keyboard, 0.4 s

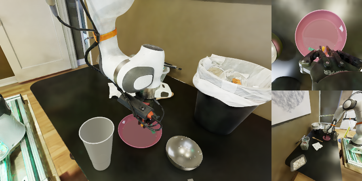R 54 477 448, -2 100 1, -73 -2 68, 25. Camera 497, 3 56 83, 100 -5 0

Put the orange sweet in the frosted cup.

> f1 x1
